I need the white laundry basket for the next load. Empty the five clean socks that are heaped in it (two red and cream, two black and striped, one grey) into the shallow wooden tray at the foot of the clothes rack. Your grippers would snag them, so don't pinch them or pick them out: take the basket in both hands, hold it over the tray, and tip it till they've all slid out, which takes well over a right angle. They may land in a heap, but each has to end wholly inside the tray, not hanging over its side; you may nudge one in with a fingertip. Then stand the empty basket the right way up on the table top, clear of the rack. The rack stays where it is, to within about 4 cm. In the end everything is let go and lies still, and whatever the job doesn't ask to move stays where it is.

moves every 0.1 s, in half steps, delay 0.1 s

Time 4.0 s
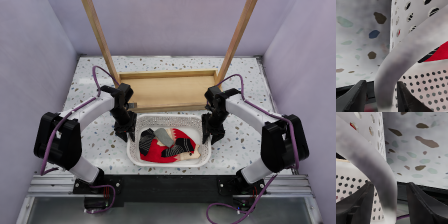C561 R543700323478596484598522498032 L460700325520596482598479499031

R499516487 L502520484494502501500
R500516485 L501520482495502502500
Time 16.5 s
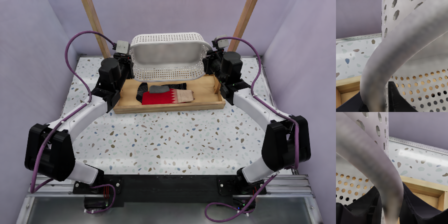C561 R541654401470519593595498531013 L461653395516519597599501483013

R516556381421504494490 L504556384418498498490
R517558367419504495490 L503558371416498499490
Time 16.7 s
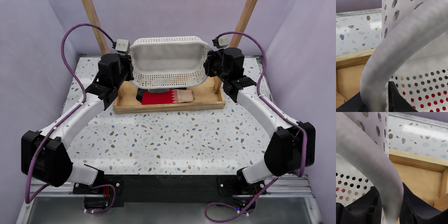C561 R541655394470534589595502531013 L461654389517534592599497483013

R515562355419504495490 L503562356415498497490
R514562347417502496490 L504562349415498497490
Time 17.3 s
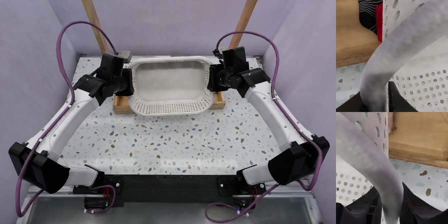C561 R544661367474575561596512526013 L463661363519574564598486487014

R510568344418502498490 L509562340414498495490
R509568345418502498490 L510562342414498495490
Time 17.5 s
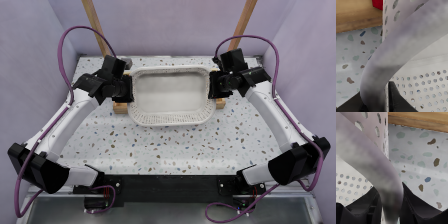C561 R544664357475584548596515523013 L464665354520584551598483489014

R507574352419502500490 L512566347415498492490
R505582357419502500490 L514574351413498493490
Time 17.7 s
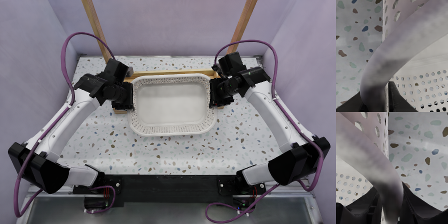C561 R545667348476591535596518520013 L465668345521590537598481492014

R502608369417500500490 L512598363413498493490
R501628381416500499490 L513618373413498493490
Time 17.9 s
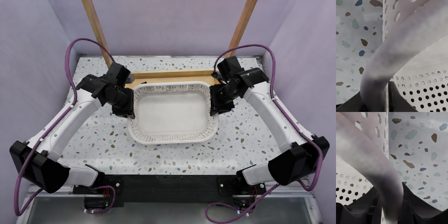C561 R546671341477595522596520517013 L465672338522594524597479494014

R498634413428500500490 L508622402426496496490
R497630440441500500490 L506616431439496497490
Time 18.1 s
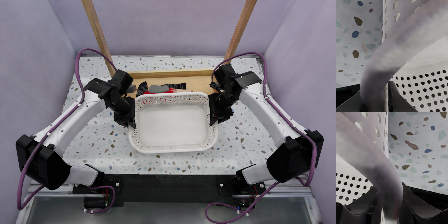C561 R546680334478597505597521514013 L466681330523597507597477498014

R498610461459502501490 L504596456457496497490
R497594475470502502490 L504580470466496498490
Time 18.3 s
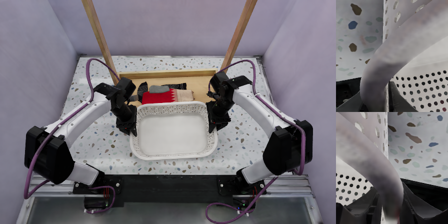C561 R546688330480598493597521511013 L466690327523597495597477501014

R497574475476502504490 L500560471473496499490
R499562474477502504490 L499548470476496500490
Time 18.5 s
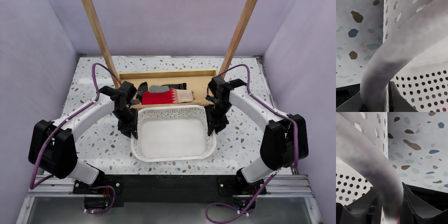C561 R546694330480597490597521510013 L466696326523597492597477502014

R500546471480502505490 L499532468478496499490
R499534470480502505490 L499520468478496499490
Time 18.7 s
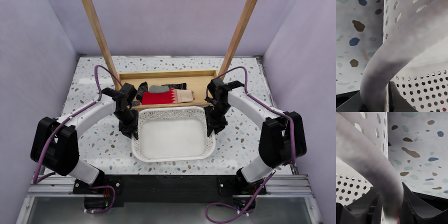C561 R546697330480597489597521510013 L466699327523597491597477502014

R499526468480502505490 L499512468478496501490
R499524468480502505490 L498510466478496501490
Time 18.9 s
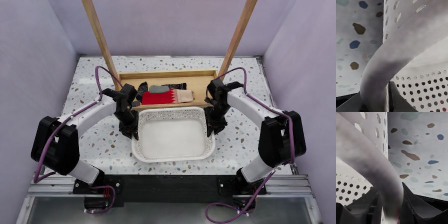C561 R546698330480597489597521510013 L466700327523597491597477502014

R499524468480502505490 L497510464478496501490
R501524469480502505490 L497510464478496501490
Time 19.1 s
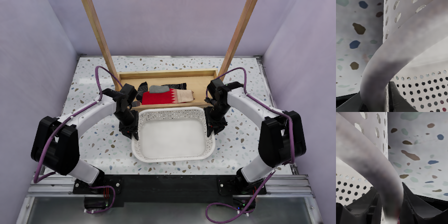C561 R546698330480597489597521510013 L466700327523597491597477502014

R500520471481502502490 L498510466478496501490
R501514478486502502490 L499508474482496499490
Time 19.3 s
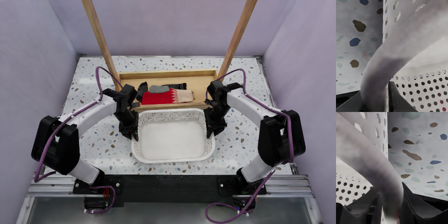C561 R546700329479597485597523509013 L466700325523597488597477503014

R501504487491502500490 L499504483489496500490
R503500492 L501502488493496499490
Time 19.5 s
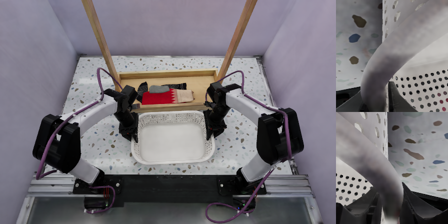C561 R546701327478596482597524508013 L466701324523596485597477503014

R502498495 L501502493496496500490
R503498497 L501502493496496500490
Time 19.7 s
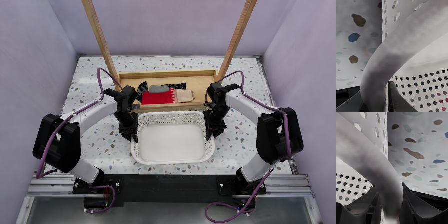C561 R546701327478596481597524508013 L466701324523596485597477504013

L500500496
L500500496
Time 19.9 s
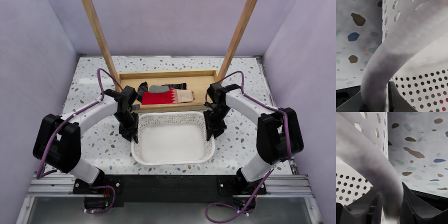C561 R546701327478596481597524508013 L466701323523596484597477504013

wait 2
R501498502502500499538 L499500498498496501536
R501498502502500499538 L499500498498496501536
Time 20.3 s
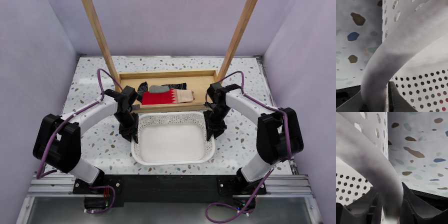C561 R546701327478596481597524508015 L466701323523596484597477504015

R499498503502500499533 L499500498498498501532
L505494506
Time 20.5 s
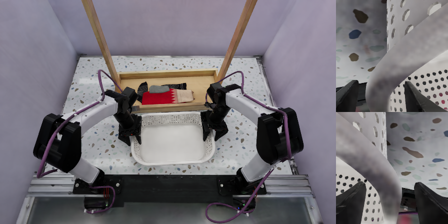C561 R546701327479596481597523508048 L465702322523596482597478505046

L505492511
L505492511505500498500
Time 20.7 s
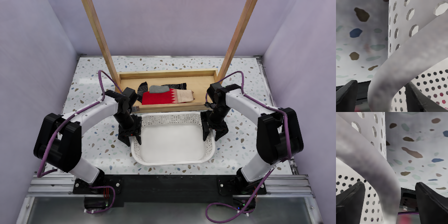C561 R546701327479596481597523508050 L465702322522596481598479506048

L505492511505500498500
R510456508514504502500 L494456516519498498500
R523412518530506504500 L483418521533494500500
R548376518544510504500 L466384522547492501500
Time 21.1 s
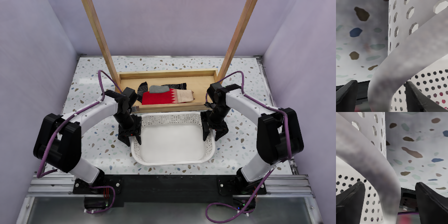C561 R547700327479596483597523508050 L465701322522596483597478506048

R565356517552510503500 L454368519554490504500
R589374497548508500500 L435382501552488507500
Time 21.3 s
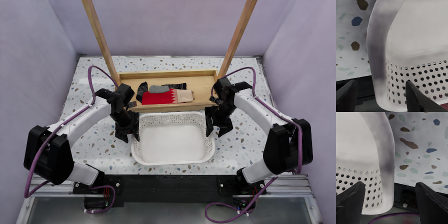C561 R549693329477597492597524507050 L464694323524597492597477505048

R605400479543504498500 L420400484545486512500
R621436463540502497500 L407428463543486513500
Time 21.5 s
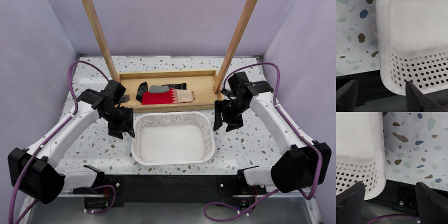C561 R557680330475596512597525505050 L459681323524597510597476504048

R627454456542498496500 L397446452545488512500
R584480462529492496500 L423470465534494511500
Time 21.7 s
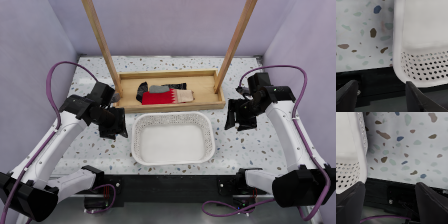C561 R567674328478594525597523501050 L453675320522595522597476507048

R534498474514482498500 L453498478516500510500
R493508490503476501500 L480512496500506511500
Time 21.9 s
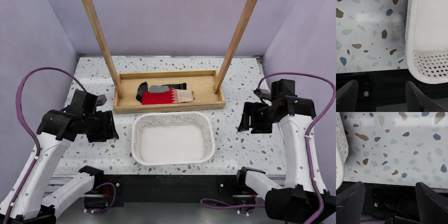C561 R576671325482592535598520499050 L447670316521591535597475508048

R489510496500480504500 L493520508495506509500
R490508498499486503500 L493516508499506507500
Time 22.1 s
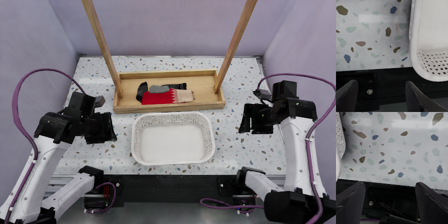C561 R576671324481592534598520503050 L446671315520592534597476508048

R490506498500488504500 L494512507501504506500
R493504499499492503500 L494508507502504505500
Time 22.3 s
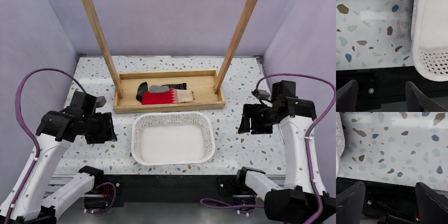C561 R576672324479592533598520505050 L446672315519593533597477507048

R493504499499494503500 L498502510
R496502500 L500502509
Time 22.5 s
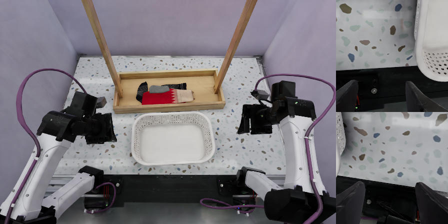C561 R576672324478592533598521507050 L445672315518593532598479506048

L501500508
L501500508
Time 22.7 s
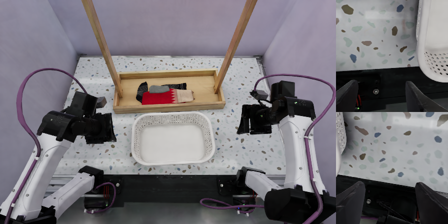C561 R575672324477592532597521509050 L445672315517593533598480506048

L502498505
L502498504
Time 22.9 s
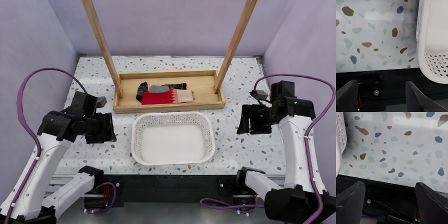C561 R575672324477592532597522509050 L445672315517593533598480505048

hold
hold
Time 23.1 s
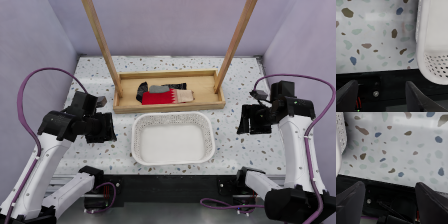C561 R575672324477592532597522509050 L445672316518593533598480505048

hold
hold
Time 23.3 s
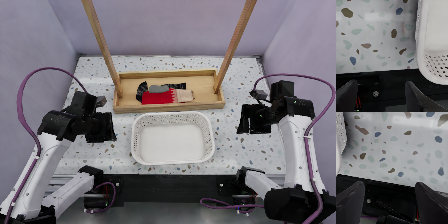C561 R575672324477592532597522509050 L445672316518593534598480505048

hold
hold
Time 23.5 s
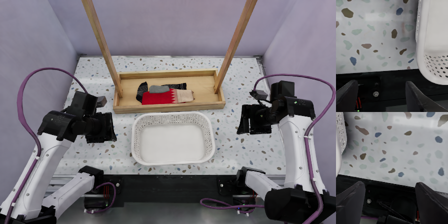C561 R575672324477592532597522509050 L445672316518593534598480505048

hold
hold
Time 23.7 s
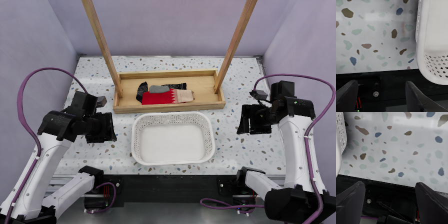C561 R575672324477592532597522509050 L445672316518593534598480505048

hold
hold
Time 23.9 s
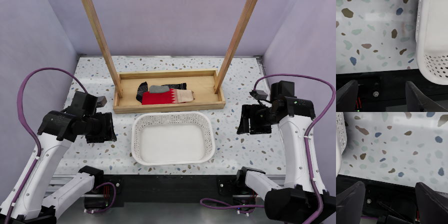C561 R575672324477592532597522509050 L445672316518593534598480505048

hold
hold
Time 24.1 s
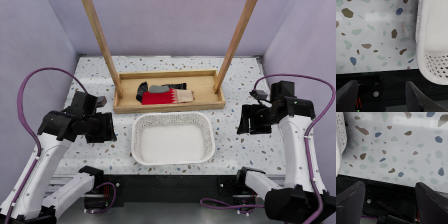C561 R575672324477592532597522509050 L445672316518593534598480505048

hold
hold
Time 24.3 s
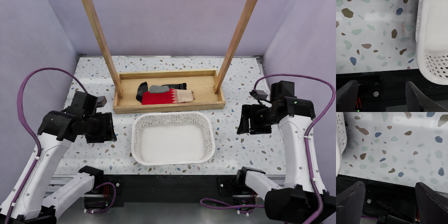C561 R575672324477592532597522509050 L445672316518593534598480505048

done
